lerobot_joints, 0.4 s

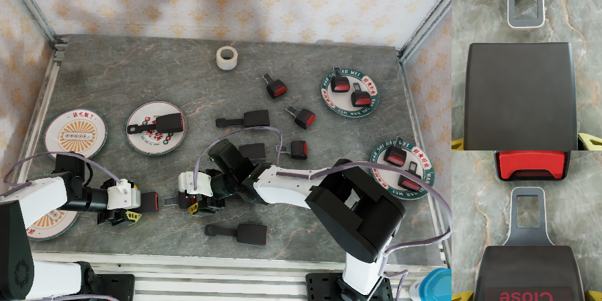R joints 47 113 55 4 -36 -38, 220 76 23, -10 75 -65, 99 12 -2, 53. L joints 13 89 30 -33 44 94, 204 220 17, 9 -69 -72, -99 -12 0, 49. Camera 3 8 839, 40 -2 -92, -1 -100 2
{"right_j1.pos": 46.7, "right_j2.pos": 113.3, "right_j3.pos": 55.0, "right_j4.pos": 4.4, "right_j5.pos": -35.9, "right_j6.pos": -38.5, "right_grip.pos": 56, "left_j1.pos": 12.5, "left_j2.pos": 88.9, "left_j3.pos": 30.2, "left_j4.pos": -32.8, "left_j5.pos": 44.3, "left_j6.pos": 94.4, "left_grip.pos": 52}

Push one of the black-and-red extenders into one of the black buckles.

{"right_j1.pos": 48.0, "right_j2.pos": 115.2, "right_j3.pos": 57.0, "right_j4.pos": 6.0, "right_j5.pos": -34.4, "right_j6.pos": -36.7, "right_grip.pos": 13, "left_j1.pos": 12.5, "left_j2.pos": 88.9, "left_j3.pos": 30.2, "left_j4.pos": -32.8, "left_j5.pos": 44.3, "left_j6.pos": 94.4, "left_grip.pos": 6}
